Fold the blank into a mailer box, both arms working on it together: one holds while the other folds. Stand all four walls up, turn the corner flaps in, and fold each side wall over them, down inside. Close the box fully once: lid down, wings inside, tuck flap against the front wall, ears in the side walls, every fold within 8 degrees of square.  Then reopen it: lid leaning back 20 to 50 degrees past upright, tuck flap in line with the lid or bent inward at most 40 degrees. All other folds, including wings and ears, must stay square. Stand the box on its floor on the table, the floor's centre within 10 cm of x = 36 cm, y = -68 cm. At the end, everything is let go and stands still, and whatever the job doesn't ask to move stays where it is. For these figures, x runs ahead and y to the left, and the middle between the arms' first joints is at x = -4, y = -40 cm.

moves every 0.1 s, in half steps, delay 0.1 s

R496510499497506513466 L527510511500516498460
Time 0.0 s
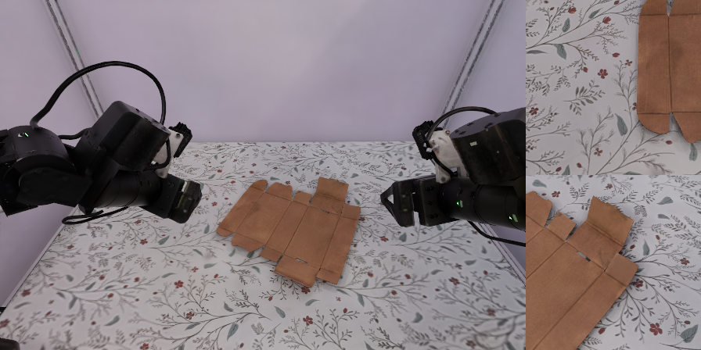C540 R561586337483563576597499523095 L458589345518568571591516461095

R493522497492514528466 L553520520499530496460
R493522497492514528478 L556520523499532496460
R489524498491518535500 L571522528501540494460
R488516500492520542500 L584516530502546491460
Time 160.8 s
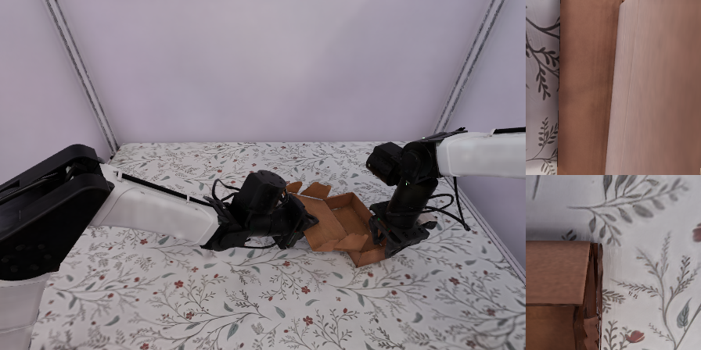C540 R564632339487599496536501407036 L528623354579547541541412522006

R524458558547468541465
R513460565549466541465
R504460569552464542481
R499460574554464542500
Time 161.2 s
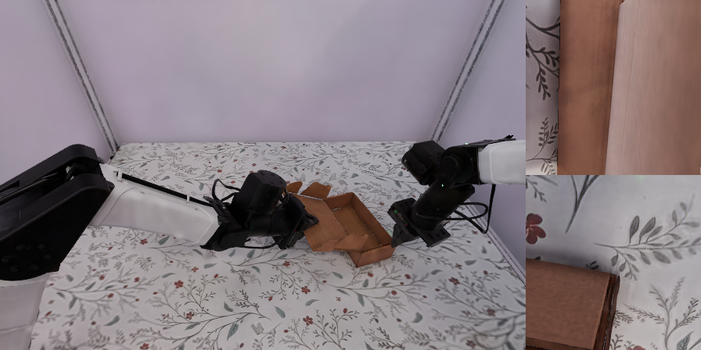C540 R570631343470595507545520413000 L528623354579547541541412522006

R493456577556464542500
R487454578557462541500
R485454579558462543500
R485458577556464542500 L502498500
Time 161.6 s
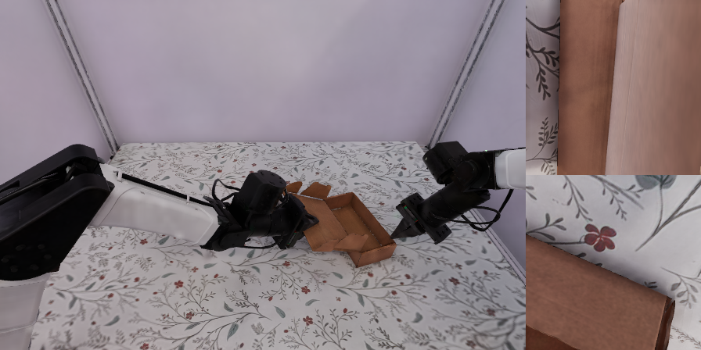C540 R570630349454588515550539423000 L528623354579547541541412522006

R485466575554464542500 L504490501503500495515
R484470571552464542500 L507482503505500493515
R482468569554464542500 L511472506509500486525
R483464569554466542500 L516462507512500479515
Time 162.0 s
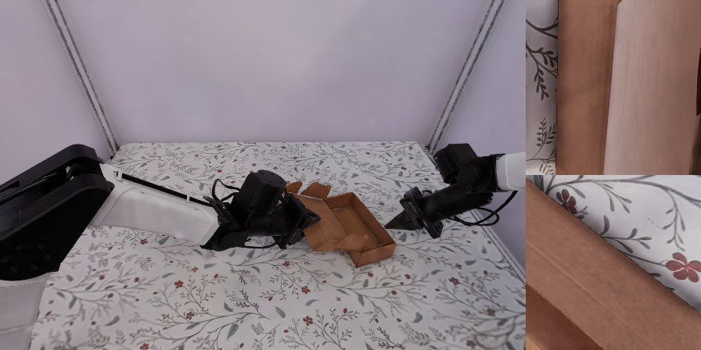C540 R569630356437575520551560438000 L528622354579546541540411522023

R482460569556466544500 L516458507515500474524
R480458571558466543500 L511464504515500472516
R478454574560466543500 L509472502513500473525
R479452576562468542500 L506476501512500471516
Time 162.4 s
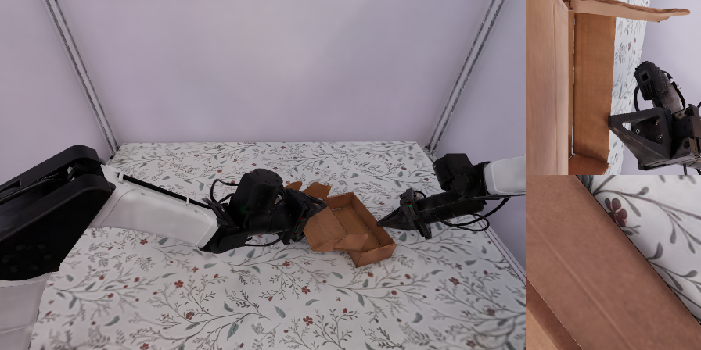C540 R565633361420557518545577455000 L529616355583534544530406515056

R480456571562468542500 L508482500509500476525
R481456567562470542500 L506494499506500478516
R485456566562470544500 L508504500502500487524
R488456562559472541500 L508512500497500495515
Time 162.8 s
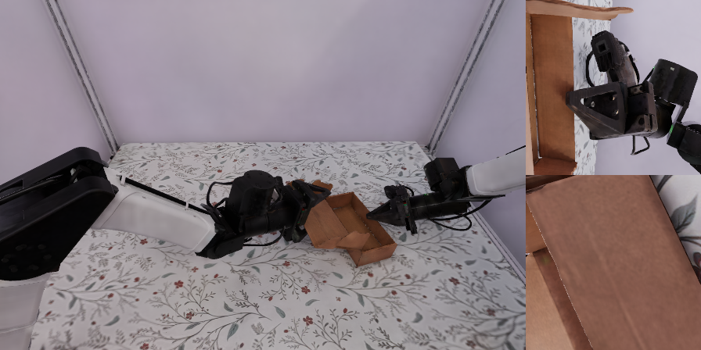C540 R561633367408538514533591475000 L530611355586522545520402509086

R494456552552478532500 L508520500496500499509
R500466541541488522500 L508524500
R503474532531494512500 L508522500
R504478530526498509500 L508522500
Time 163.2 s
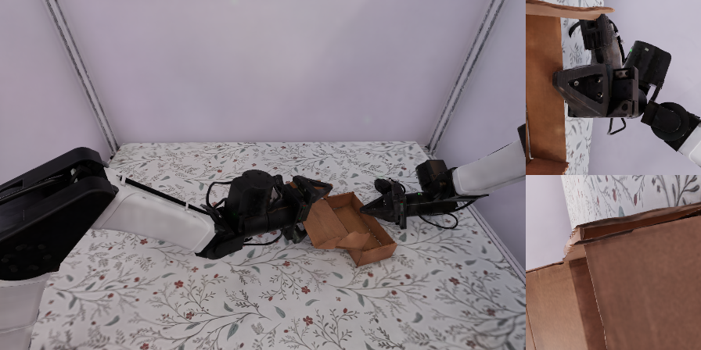C540 R559633371404526510525596489000 L530610355587521545520402509095

R504480528522500506500 L508522500
R506484527519500504500 L508522500
R507490523515500505500 L508522500
R508492519513500503500 L508520500
